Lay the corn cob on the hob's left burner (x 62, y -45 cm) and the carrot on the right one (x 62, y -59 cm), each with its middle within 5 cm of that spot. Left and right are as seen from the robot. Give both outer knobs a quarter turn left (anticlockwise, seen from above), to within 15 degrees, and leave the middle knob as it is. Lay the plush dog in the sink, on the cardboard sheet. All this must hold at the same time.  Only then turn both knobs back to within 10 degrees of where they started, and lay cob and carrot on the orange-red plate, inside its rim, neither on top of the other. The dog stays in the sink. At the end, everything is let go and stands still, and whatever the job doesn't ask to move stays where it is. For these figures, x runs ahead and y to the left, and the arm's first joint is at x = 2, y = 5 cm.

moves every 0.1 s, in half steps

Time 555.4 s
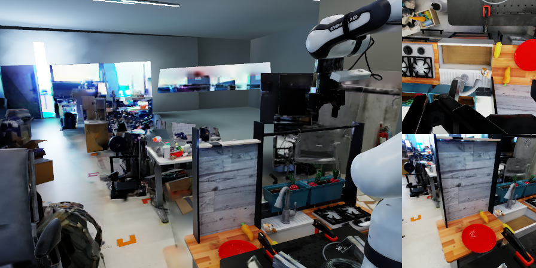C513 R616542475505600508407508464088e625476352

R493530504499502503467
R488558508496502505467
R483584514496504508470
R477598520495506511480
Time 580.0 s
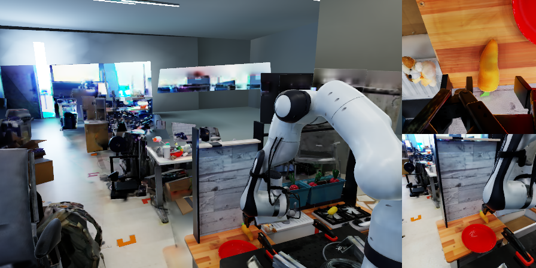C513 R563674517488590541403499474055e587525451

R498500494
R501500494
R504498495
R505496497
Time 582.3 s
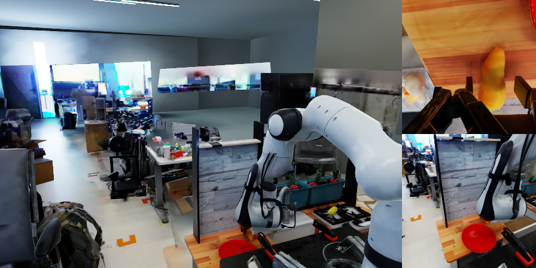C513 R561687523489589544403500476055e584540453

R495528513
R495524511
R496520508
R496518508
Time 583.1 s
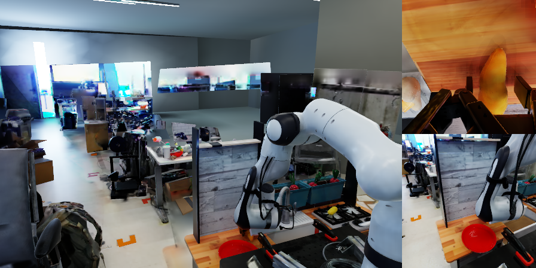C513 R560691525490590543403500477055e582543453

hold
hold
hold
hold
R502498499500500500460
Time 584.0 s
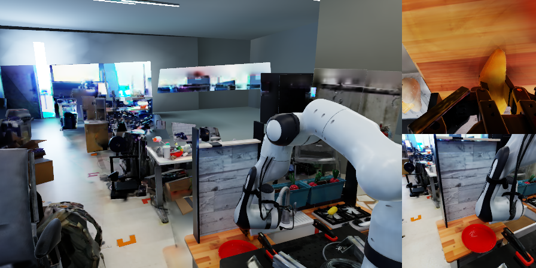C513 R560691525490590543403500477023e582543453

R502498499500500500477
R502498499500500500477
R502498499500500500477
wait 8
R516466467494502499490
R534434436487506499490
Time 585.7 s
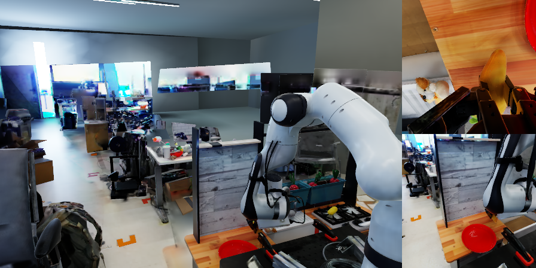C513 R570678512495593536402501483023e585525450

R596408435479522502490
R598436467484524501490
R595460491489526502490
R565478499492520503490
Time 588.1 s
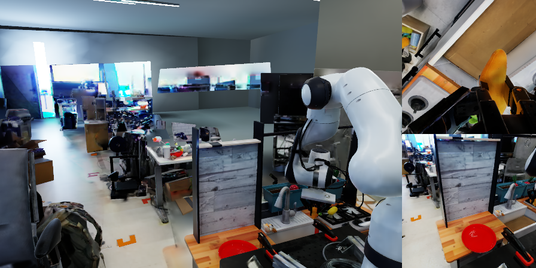C513 R640664524510598519411500545023e611512451

R565516553502516499490
R567518556505514497490
R576518562507514496490
R560518553505510497490
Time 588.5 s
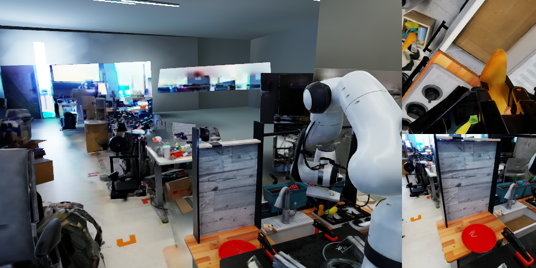C513 R651664529513597521414501552023e614515452

R563518557507510496490
R567518559508510494490
R574516566510510493490
R560518556508508494490
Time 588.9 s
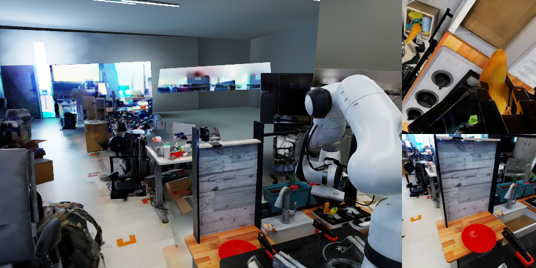C513 R661663534517596523417501556023e616519454

R563518561508508494490
R568518565510508493490
R576518572512510492490
R560518560510506493490
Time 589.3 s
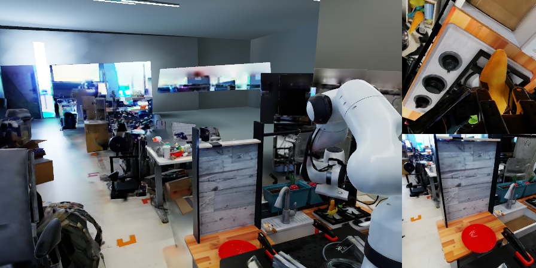C513 R671663541521594526420501560023e619524456

R563520564510508493490
R565520567509508492490
R575518575510510490490
R558520564507506493490
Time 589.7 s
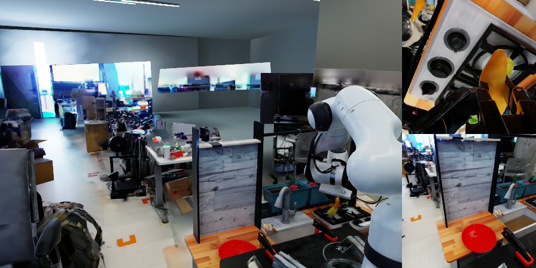C513 R681663547526592529424501565023e621530458

R561522565508506494490
R565522567510506493490
R574520573512508492490
R560520563508506494490
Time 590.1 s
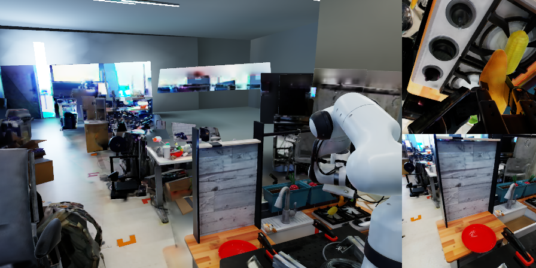C513 R691663554531590532427501568023e624537459

R561526565509506492490
R563530568509508492490
R572532574510508490490
R553532561510504493490
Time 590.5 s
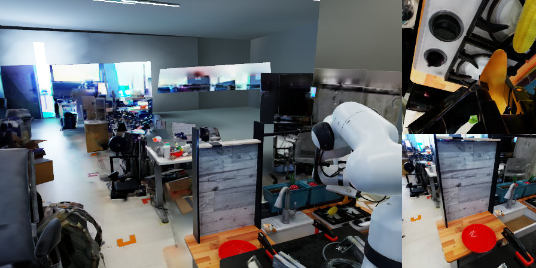C513 R701664560536587534431501572023e627546460

R548552557507500496490
R543566548
R540570548
R531562542
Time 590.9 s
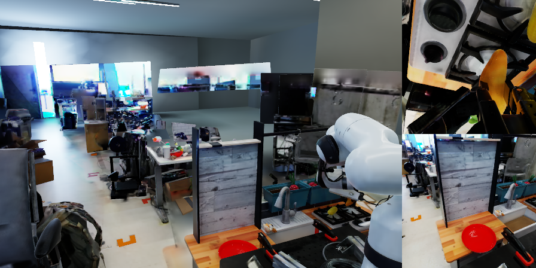C513 R708669564537586535432500573023e632558459

R520558537
R512554533
R506552530
R502546525
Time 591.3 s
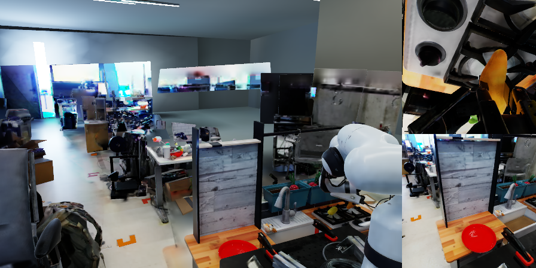C513 R711675567537586535432499573023e636568457

R500538522
R497534517
R496534515
R493534512
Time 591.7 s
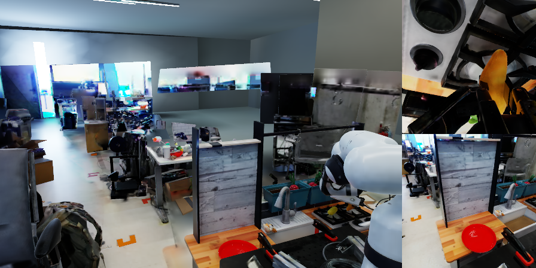C513 R712678568537586535432499573023e639574455

R494536509
R494532509
R493526507
R493520507
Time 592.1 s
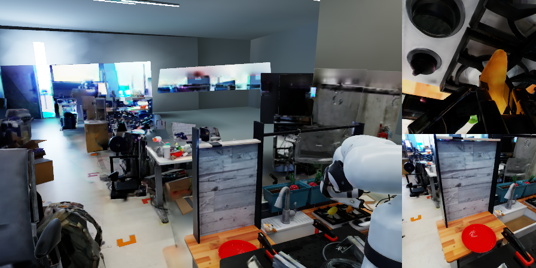C513 R712680568537586536432499573023e641578453

R493516507
R492514506
R493514504
R493510507
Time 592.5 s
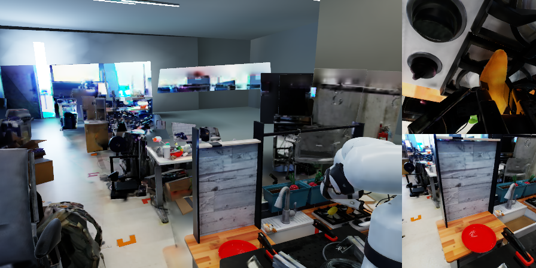C513 R712682567537586535431500573023e641580452

R492502510
R493496512
R495492511
R497492507
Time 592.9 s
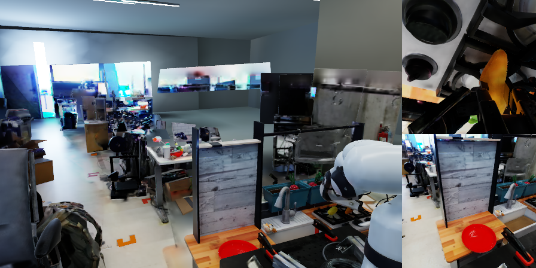C513 R711683569537586536430500572023e642583450

R499494503
hold
hold
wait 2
R502500499500502500528
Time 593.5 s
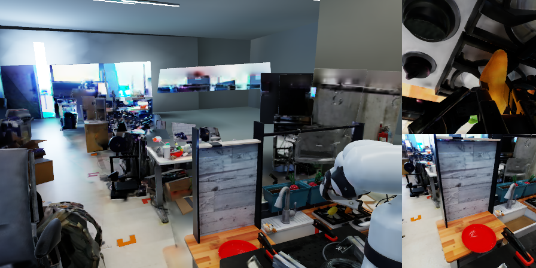C513 R711682569537585536430500572023e642583450

R502500499500502500528
R501500497500500500528
R499500498500500500519
R499500498500500500510
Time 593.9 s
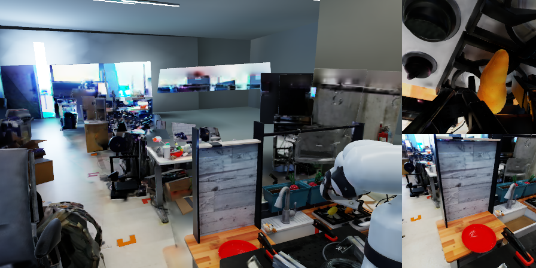C513 R711682569537585536431500572051e642583450

hold
hold
hold
hold
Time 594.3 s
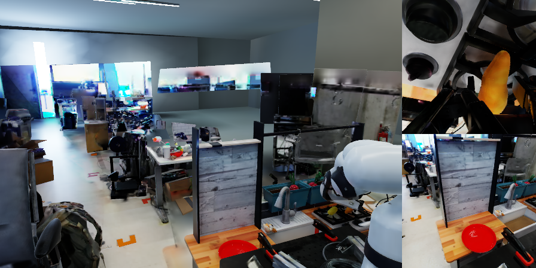C513 R711683569537586536431500572051e642583450

R497498502
R498496504
R499496503
hold
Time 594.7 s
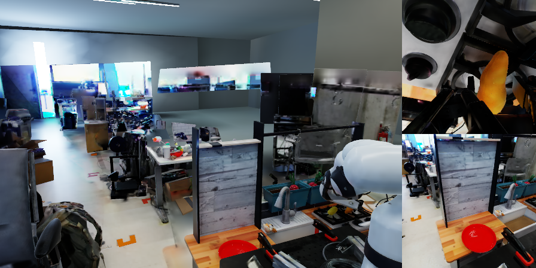C513 R711682569537586536431500572051e642581451

R490462478
R480426456
R485428442503516501500e420332564
R487436431501532502500e415354556
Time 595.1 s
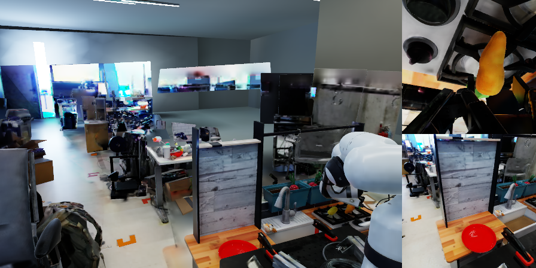C513 R711674571540582541432497573051e638573455

R504474406498548504500
R533522378498558504500
R556532394503558498500
R560524425508550497500
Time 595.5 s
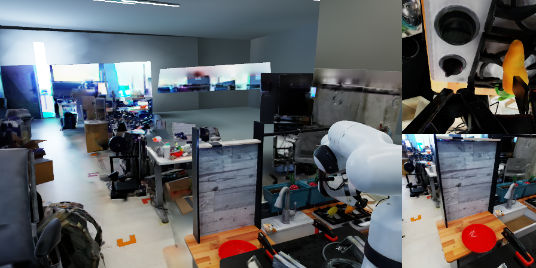C513 R713674557547584529453496588051e628563459

R552516455509540496500
R533512480508526497500
R524514489506522498500
R519516492506520498500
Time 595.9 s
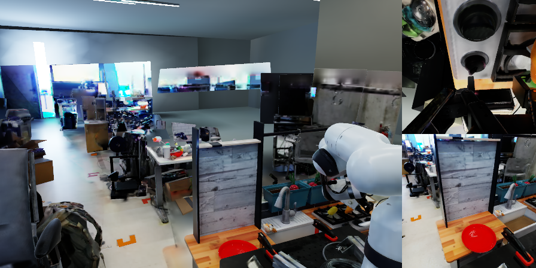C513 R719674552552582525466493594051e627564459

R516518492504518499500e508524494
R516520492502516499500e511522495
R516520492502516499500
R520518491502516499500
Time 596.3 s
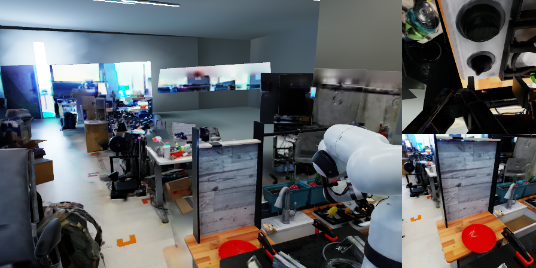C513 R720675550554581523474490596051e626565459

R522518490502514499500
R517518496499510498500
R510516500497506499500
R506516505
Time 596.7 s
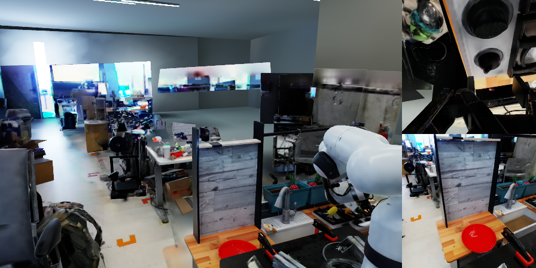C513 R723676548556580521479490597051e627566459

R503514508
R502514511
R502514511
R500510514
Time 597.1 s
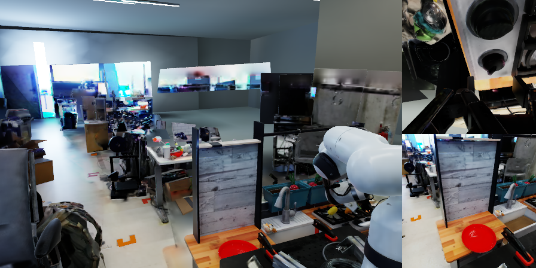C513 R723677547556581518480491598051e627567459

R498506518
R498502518
R498498516
R501496509
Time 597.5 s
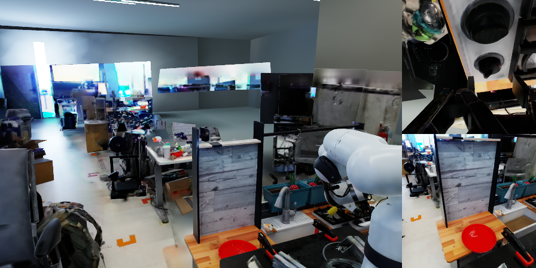C513 R722678549556581519479491597051e627569458

R503496505
R503496501
hold
hold
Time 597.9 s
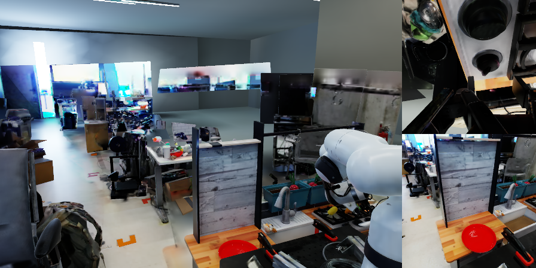C513 R723678549556581520479491597051e628569458

R496500498
R496500498
R496500498
R496500498
R496500498
R496500498
R496500498
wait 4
R503504501e506504498
R514520507e529522490
R525540512e558548475
R540556516e586572459
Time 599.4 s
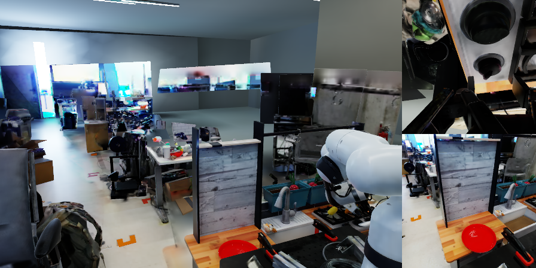C513 R724680549556581518479493597051e631570457

R547560516e598588448
R542554515507500500500e586584449
R525542515507500500500e561568458
R507530517506500501500
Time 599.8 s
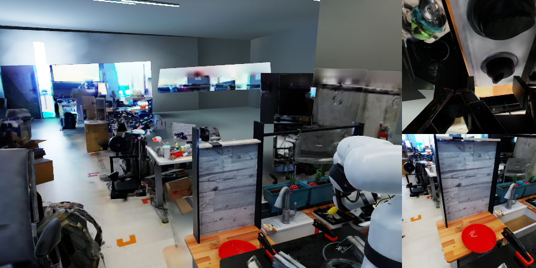C513 R731685549556581518479493597051e640577453

R494520519
R490514517
R492512513
R496514508
